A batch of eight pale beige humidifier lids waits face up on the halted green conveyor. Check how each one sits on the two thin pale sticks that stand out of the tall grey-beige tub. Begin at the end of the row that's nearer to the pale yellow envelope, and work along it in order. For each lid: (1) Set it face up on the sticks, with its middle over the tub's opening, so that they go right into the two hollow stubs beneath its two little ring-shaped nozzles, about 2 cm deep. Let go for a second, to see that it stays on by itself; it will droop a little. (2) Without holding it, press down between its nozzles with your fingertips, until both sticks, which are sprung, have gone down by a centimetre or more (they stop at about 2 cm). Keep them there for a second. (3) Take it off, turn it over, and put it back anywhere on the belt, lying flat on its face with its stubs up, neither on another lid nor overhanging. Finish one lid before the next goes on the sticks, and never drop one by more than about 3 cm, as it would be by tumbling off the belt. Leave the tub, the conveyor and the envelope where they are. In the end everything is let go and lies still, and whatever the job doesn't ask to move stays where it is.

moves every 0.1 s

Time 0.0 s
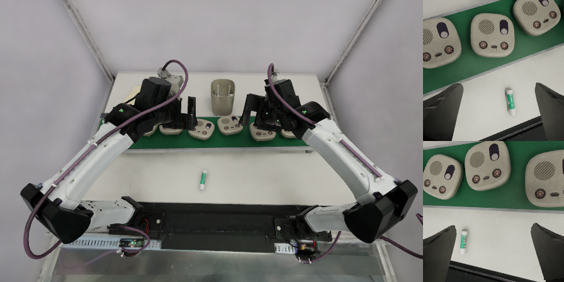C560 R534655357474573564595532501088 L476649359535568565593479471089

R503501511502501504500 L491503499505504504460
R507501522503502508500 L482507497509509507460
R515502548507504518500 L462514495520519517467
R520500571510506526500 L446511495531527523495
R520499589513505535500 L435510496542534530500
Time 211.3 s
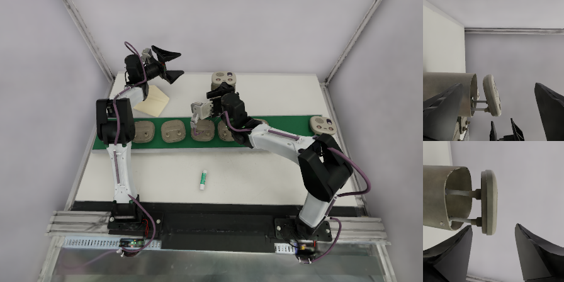C560 R510654396464520591497402520050 L466658441576503565501400503088

R500508511499502502500
R500508511499502501500
R500510511498502501500
R500512515
R500511518
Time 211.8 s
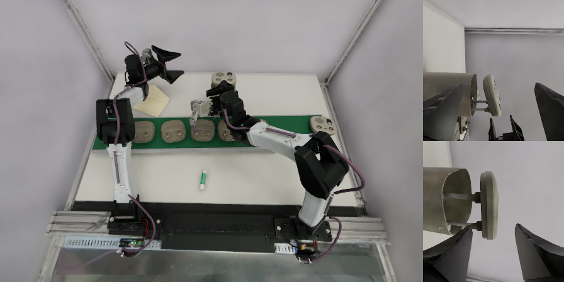C560 R510655400465519592499402520050 L466658441576503565501400503088

R500509520
R499507521
R498506521
R496507520
R496507512499497499500
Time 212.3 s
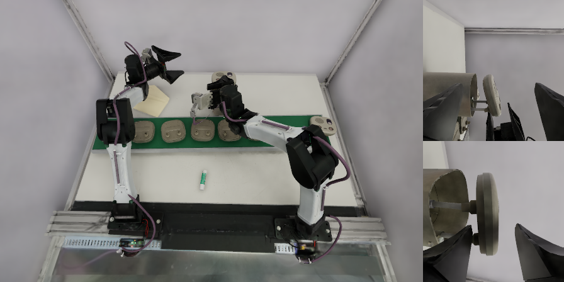C560 R510656408467519593500402520050 L466658441576503565501400503088

R495507505498497499500
R496506500498497499462
R496505499499497499462
R496505499499498499471
R497500499500498499489
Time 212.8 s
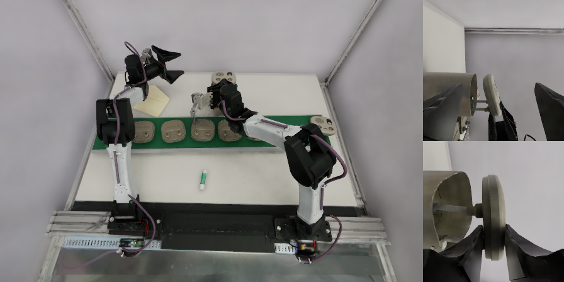C560 R510658409466520592500402521023 L466658441576503565501400503088

R497499499500498499489
R497500499500498499489
R497499499
R497499499
R497492499502498501490
R498483498504498503490
R498470498508498505490
R498458497512498508490
R499452497513498508490
R499446496515499507490
R499446496515499507490
R499447496514499508490
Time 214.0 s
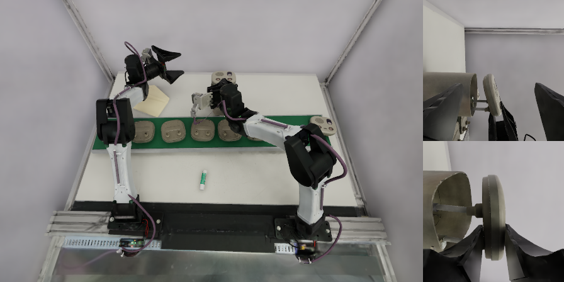C560 R510658409466520592499402521023 L466658441576503565501400503088

R500447496514499508490
R500447496514499508490
R500448496513499508490
R500450496513500508490
R501452496512500508490
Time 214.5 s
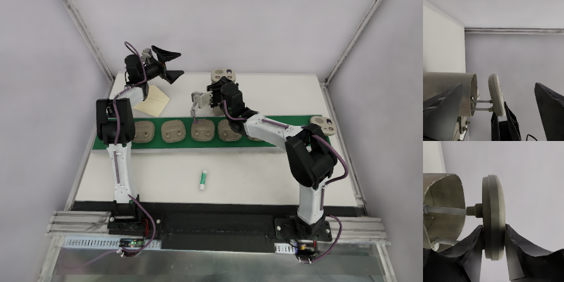C560 R509653409464515592501401516023 L466658441576503565501400503088

R501458497511500507490
R503475499506501505490
R502498501
R501517503496502498490
R500525503494502496490
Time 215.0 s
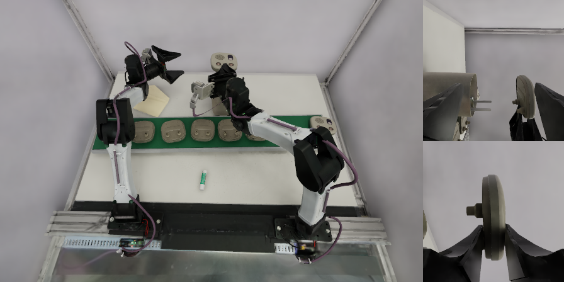C560 R510638408463500593510401503023 L466658441576503565501400503088

R500524503494502496490
R500524503494501496490
R500522503495501497490
R500519503496501498490
R500516502497501498490
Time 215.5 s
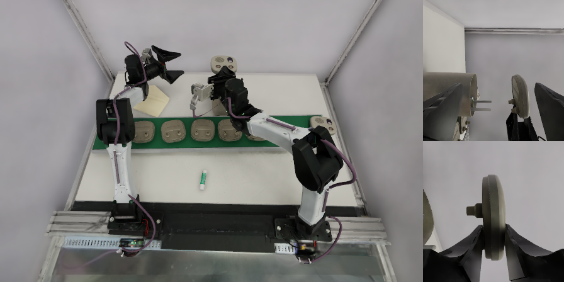C560 R510642409463504593507400507023 L466658441576503565501400503088

R500510501
R501504500
hold
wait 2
R508497495496503508490
R515494491492505515490
